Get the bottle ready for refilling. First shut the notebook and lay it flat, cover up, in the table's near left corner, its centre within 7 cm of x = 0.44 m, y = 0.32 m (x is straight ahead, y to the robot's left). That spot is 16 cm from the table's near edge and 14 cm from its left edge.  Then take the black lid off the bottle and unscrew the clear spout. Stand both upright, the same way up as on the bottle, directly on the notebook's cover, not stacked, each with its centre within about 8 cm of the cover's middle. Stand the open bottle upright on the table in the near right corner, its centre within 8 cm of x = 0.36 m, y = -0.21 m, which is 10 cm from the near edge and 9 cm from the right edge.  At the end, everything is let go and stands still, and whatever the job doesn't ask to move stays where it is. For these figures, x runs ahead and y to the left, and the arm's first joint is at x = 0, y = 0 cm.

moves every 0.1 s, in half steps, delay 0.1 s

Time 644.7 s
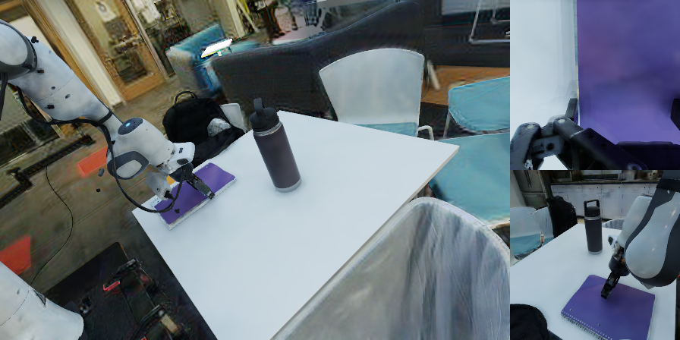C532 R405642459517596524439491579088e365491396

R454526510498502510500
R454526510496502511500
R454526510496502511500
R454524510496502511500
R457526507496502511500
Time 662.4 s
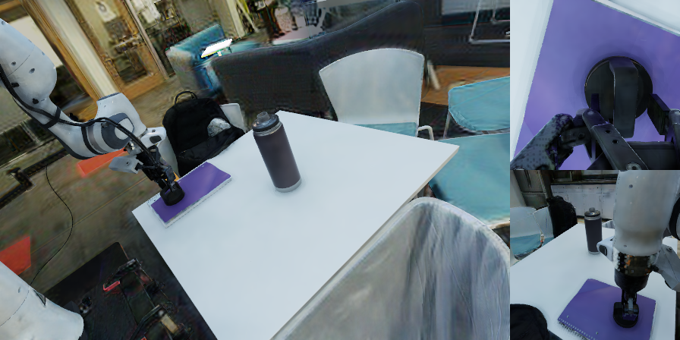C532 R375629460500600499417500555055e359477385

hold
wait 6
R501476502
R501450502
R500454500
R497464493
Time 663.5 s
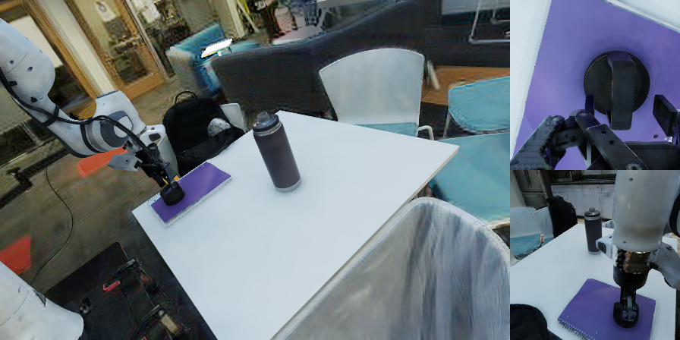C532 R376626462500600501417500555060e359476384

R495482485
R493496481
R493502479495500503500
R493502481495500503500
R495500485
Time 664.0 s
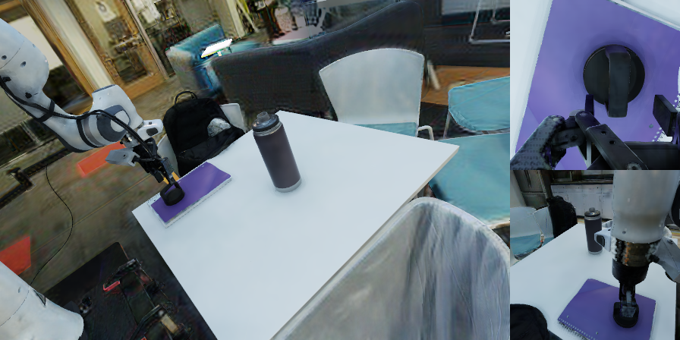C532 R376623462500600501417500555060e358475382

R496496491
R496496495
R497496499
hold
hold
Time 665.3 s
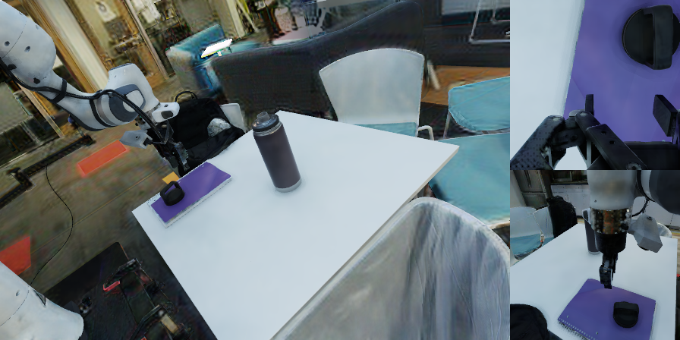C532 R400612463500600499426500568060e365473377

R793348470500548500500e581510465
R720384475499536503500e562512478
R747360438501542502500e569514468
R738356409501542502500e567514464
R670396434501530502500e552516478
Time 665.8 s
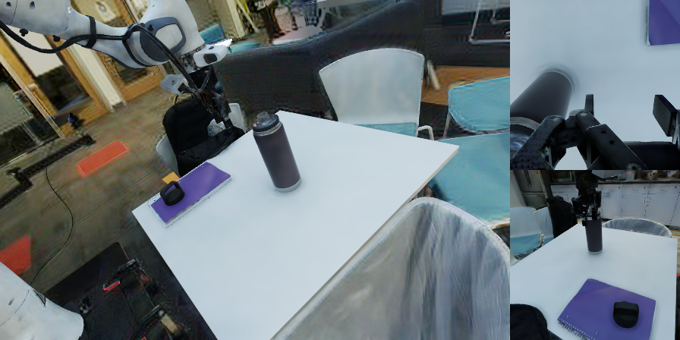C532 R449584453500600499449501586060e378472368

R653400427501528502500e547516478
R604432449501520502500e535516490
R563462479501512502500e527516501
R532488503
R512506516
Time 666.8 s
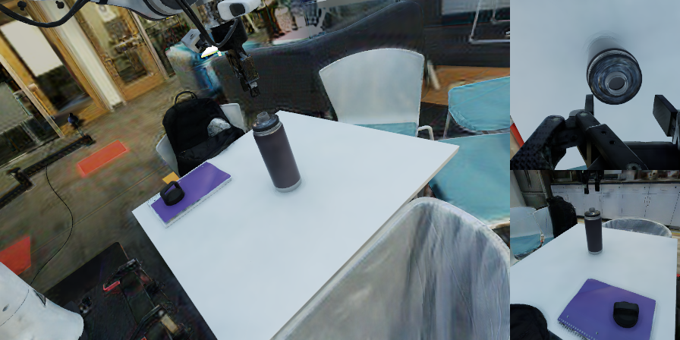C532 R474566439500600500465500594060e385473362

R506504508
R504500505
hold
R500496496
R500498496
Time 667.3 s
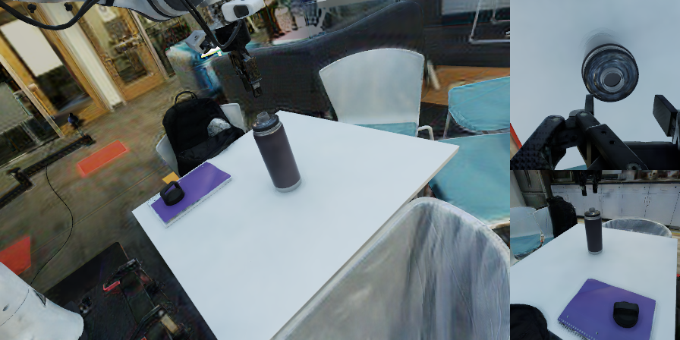C532 R475568441499600500464500593060e386474364

R497498495
R497498495
R497500497
R497498497
R497498497
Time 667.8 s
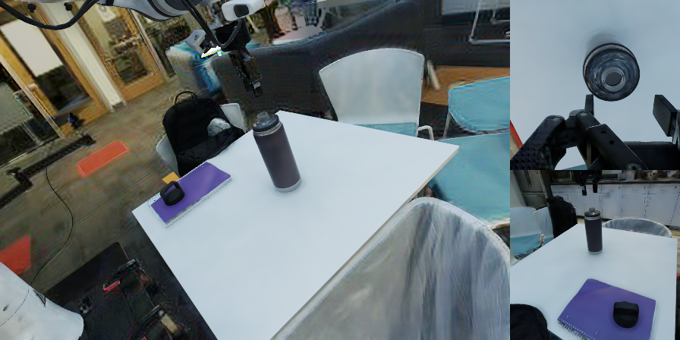C532 R476567441500600500465500594060e386474364

R497498497
R497500497
R497500497
R497500497
R497500497
R497500497
R497500497
R497500497
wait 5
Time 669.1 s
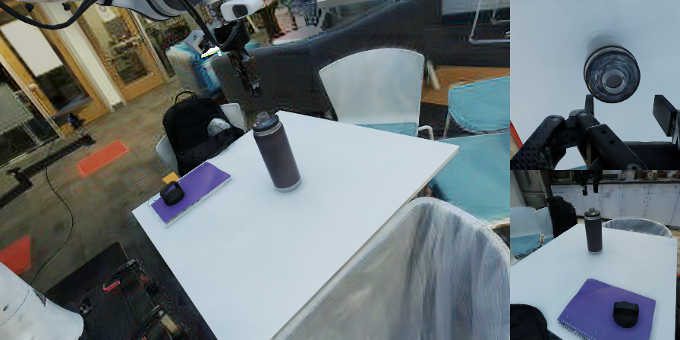C532 R475567440499600500465500594060e386474364

hold
R503530501
R503552501
R503568503
R510558507
R513554509
R514548511
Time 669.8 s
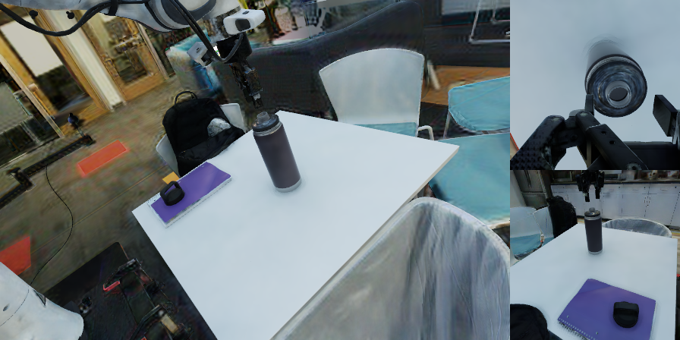C532 R473575439498600499465500594060e386474364

R514544511
R514542511
R515538513
R515534513
R515532513
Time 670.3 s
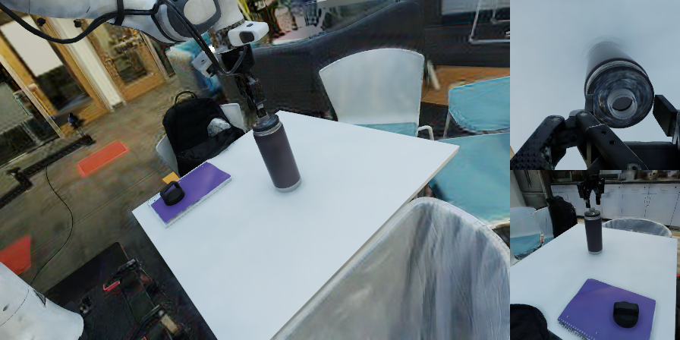C532 R473581439498600499465500594060e387476365

R515530513
R514530511
R514524511
R514520511
R515516513
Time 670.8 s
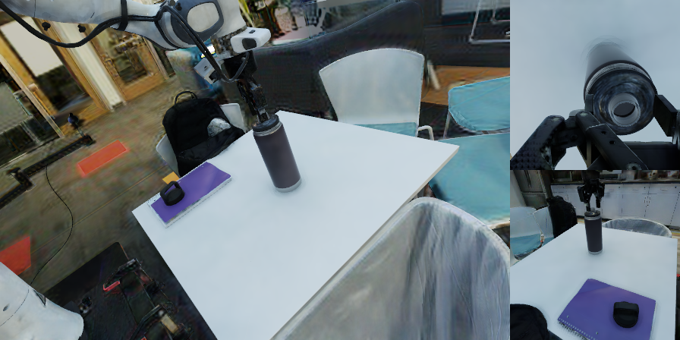C532 R473584439498600499465500594060e388477366

R517512512
R513510509
R510508508
R508502507
R507498506
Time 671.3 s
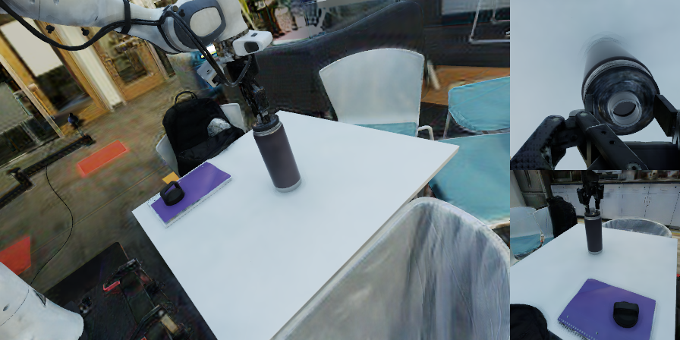C532 R475586440499600500465500594060e389477366

R506496504
R503496503
hold
hold
hold
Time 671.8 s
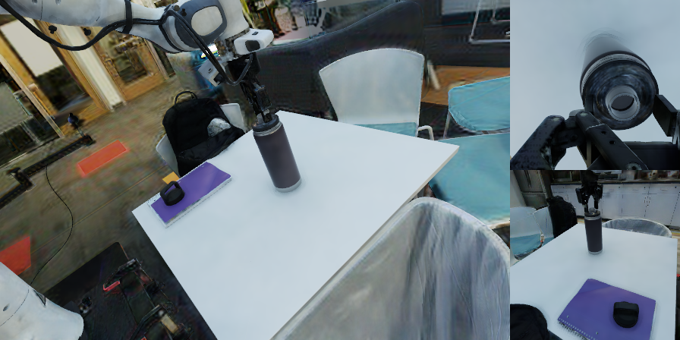C532 R476586441500600500465500594060e389478367

R497502497
R497500497
R497500497
R497498497
R497498497
R497498497
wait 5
R500498500500500500460
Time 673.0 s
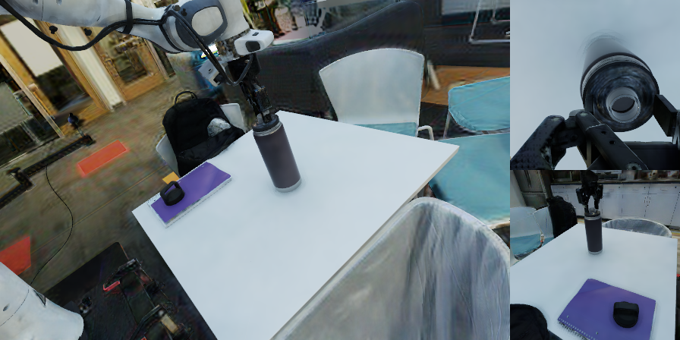C532 R475586440500600500465500594060e389478367

R500498500500500500460
R499500498500500500460
R499500498500500500460
R499500498500500500464
R500502500500500500470
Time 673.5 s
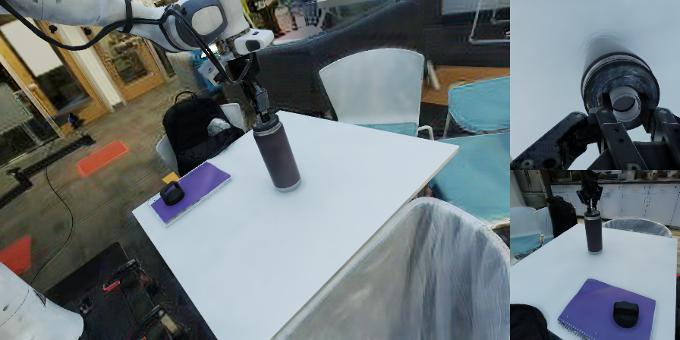C532 R475586440500600500465500594030e389478367

R500502500500500500470
R500502500500500500470
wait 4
R500488500
R500476500
R497454495
R495432489
R489432461
R484438437
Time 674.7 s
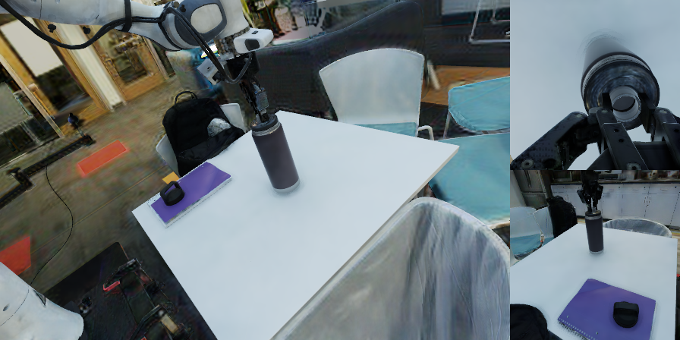C532 R475584439498600499465500594030e389477366

R479450422
R470462406
R464468400503496497490
R466470408504494494490
R468470407506494493490
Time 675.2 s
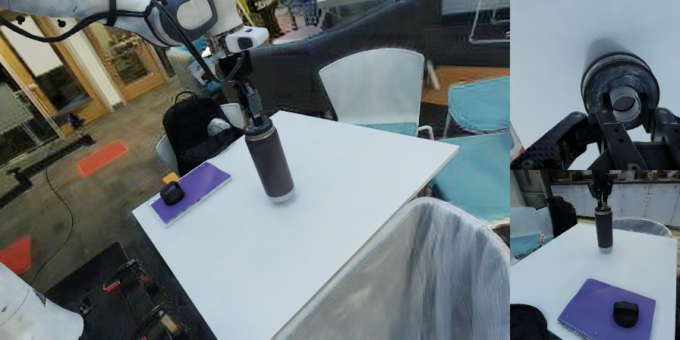C532 R471581426496600497467501594030e384471359

R468470407507494492490
R470470412507494492490
R469472409507494492490
R469472409507494492490
R469472415507496492490
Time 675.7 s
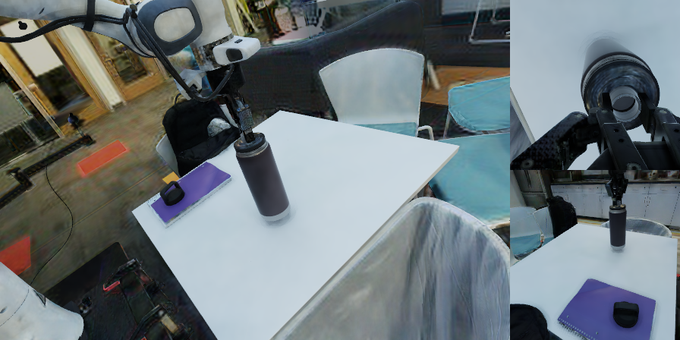C532 R466581409496600497466502594030e377465351

R469470413507496492490
R470470412507496492490
R473470418507494492490
R474472415508494490490
R473472413508494490490
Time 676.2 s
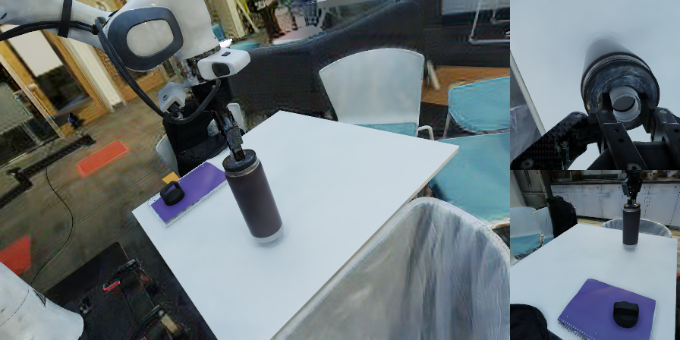C532 R460581392495600496467502594030e370460344

R475472417508494490490
R474472415507494490490
R475472412507494490490
R477474418506494489490
R477474413506494489490
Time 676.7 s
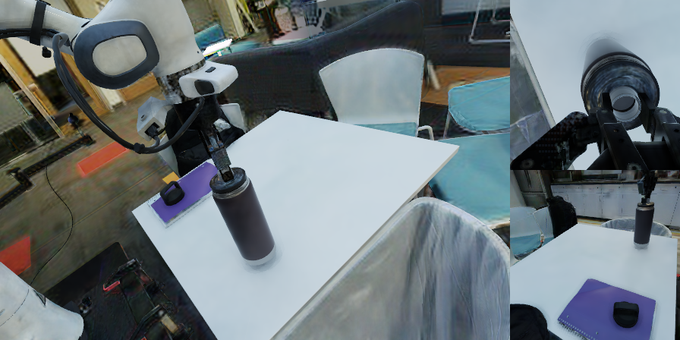C532 R455581376494600498467500594030e362457337

R478474411506494489490
R480474414504494489490
R481474412503494488490
R483474415503494488490
R484474423503494488490
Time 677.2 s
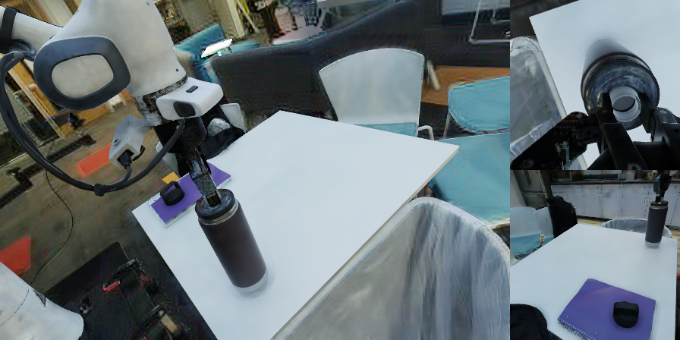C532 R450582360494600498467500594030e355456330

R491474442505492487490
R496486458505492487490
R501494469503492488490
R503500474503494488490
R506498480501494488490
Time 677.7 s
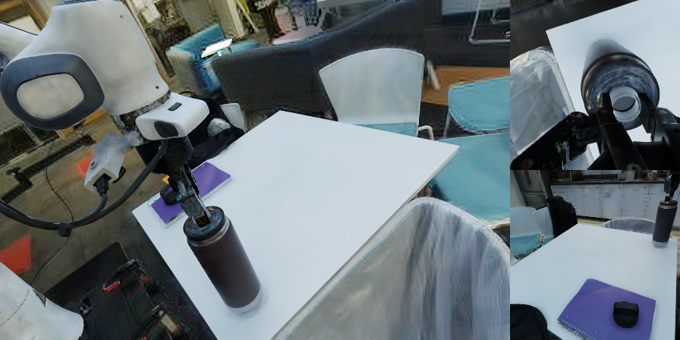C532 R446583350494600499467499594030e349455327

R511496486501494488490
R514496491501494488490
R517498494503494488490
R517498494501494488490
R516498492502494490490
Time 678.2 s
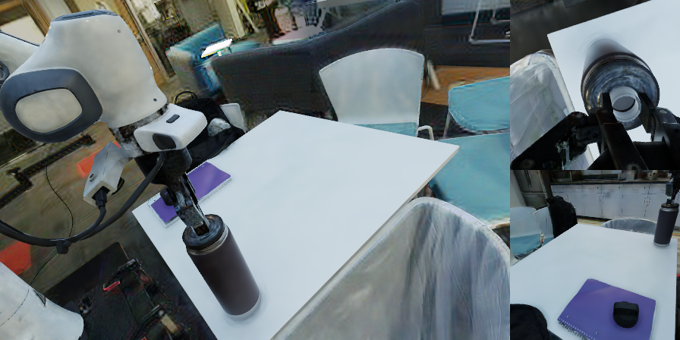C532 R444585349495600499467499594030e349455326

R515500493502494490490
R512504492502494490490
R512504492502494490490
R510504493502494490490
R510504493502494490490
R510504493500494491490
R510504493500494491490
R512504492500494491490
R510504493501494493490
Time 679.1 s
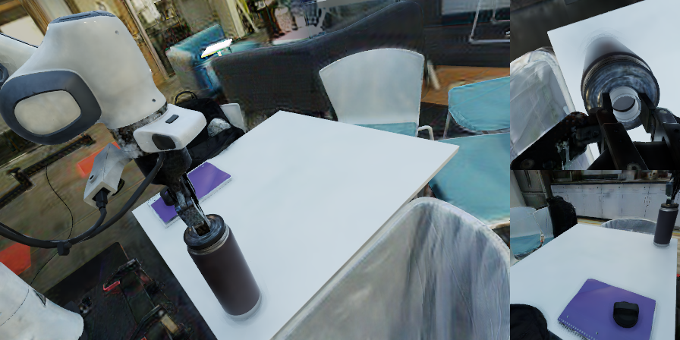C532 R445585349496600499466499594030e349455326

R510504493501496493490
R510504493501496493490
R508504494501496493490
R508504494501496493490
R508504494501496493490
R508504494499496494490
R508504494499496494490
R508504494500496496490
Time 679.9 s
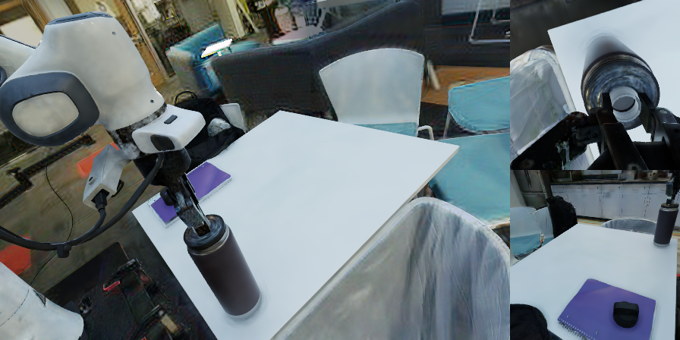C532 R445585349497600500466499594030e349455326

R506504495
R506504495
R506504495
R506504495
R500504496
R494504496
R488502497
R485502496
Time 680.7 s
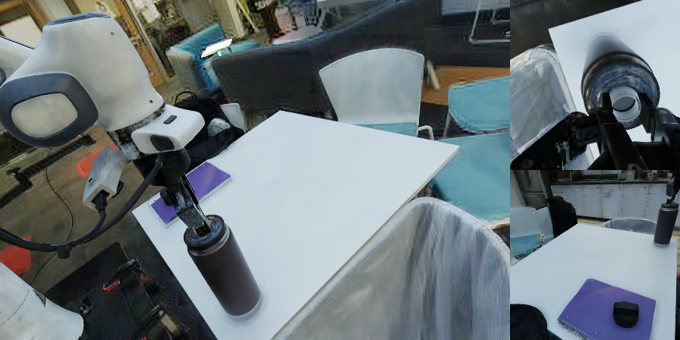C532 R445585349498600500465499594030e348455326

R488502497500470496490
R491502495501444497490
R492506497501406497490
R496508500502380499490
R495508504502364499490
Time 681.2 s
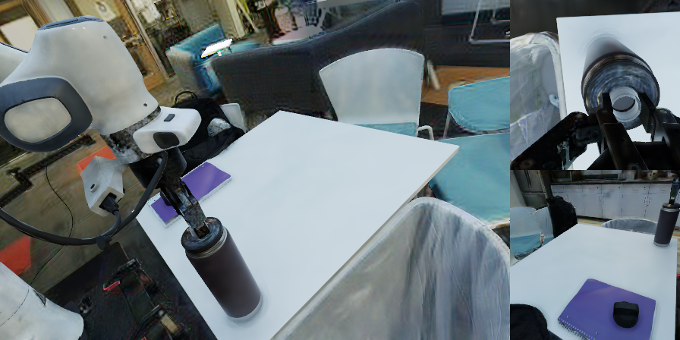C532 R444586347499600500438500578030e347455324

R494508507500356500490
R494506505500352500490
R494504505498352501490
R492508506499352503490
R492502506499352503490
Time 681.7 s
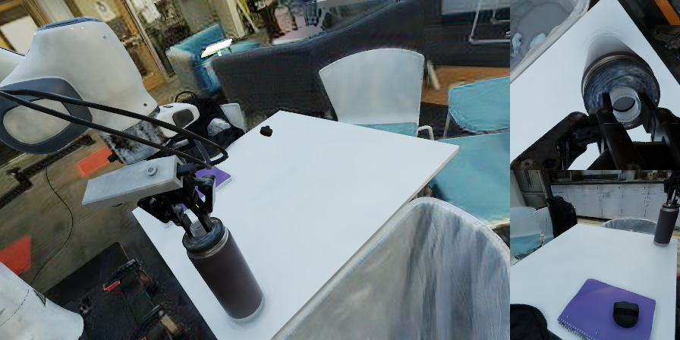C532 R444586347501600500400501498030e347456321

R492500506499356503490
R489500505498358505490
R487500506498402505490
R487500506498442505490
R487494506498472505490
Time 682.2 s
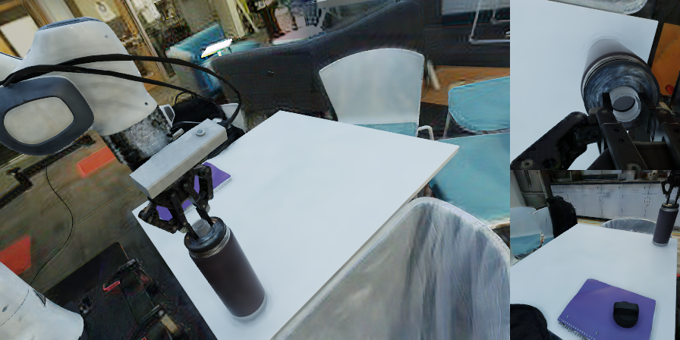C532 R445586347502600500433502426030e348456318

R486484504498486505490
R486466504499492507490
R488448503501494506490
R493436503
R495428503
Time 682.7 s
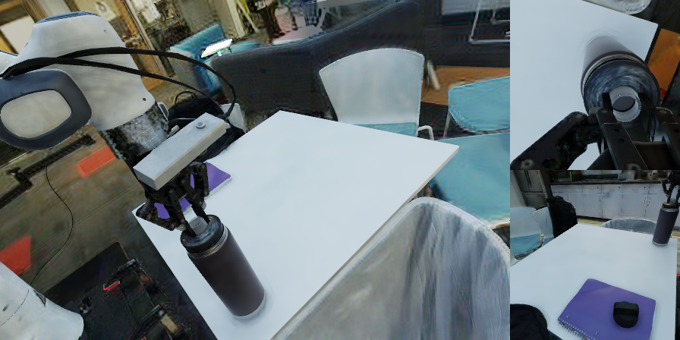C532 R444583347501600500439500421030e346456317

R495444504
R496462506
R496480506
R496490506
R500500500500500500490
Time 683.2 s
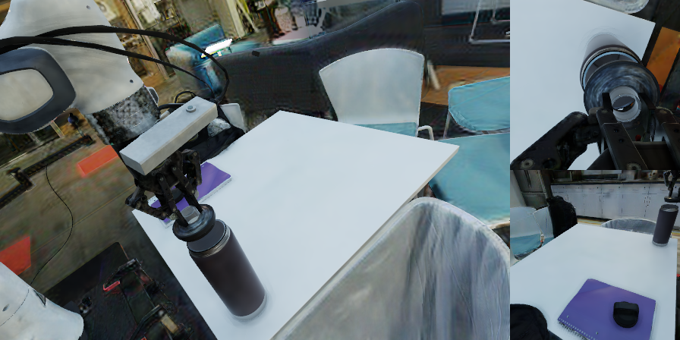C532 R443578347501600501439501421030e342457313

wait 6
R503498501
R503498501
R503498503
R502496504
R502496504
R502496504
R503498503
R503498501
hold
hold
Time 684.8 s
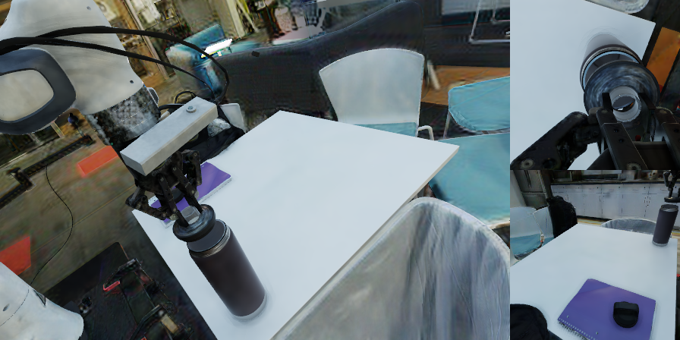C532 R444578347501600501439502421030e343457314

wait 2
R504500509e507498506
R519500531495502498490e524496522
R539502570491502495490e551492549
R560512620488504492490e582490587
R570530679483504492490e612492633
R563556740483504492490e632504675
R545558688485502496490e609508650
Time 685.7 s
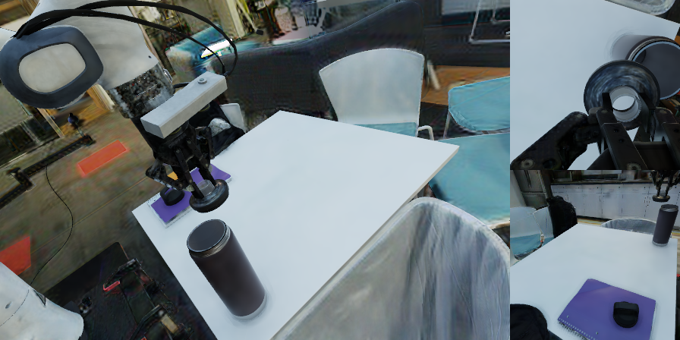C532 R450576365508600498439503421030e350456321

R524586723488502499490e610526670
R491612762495502498490e604548686
R488592706e579544646
R445620748499500503490e570564670
R400648774503502505490e557586685
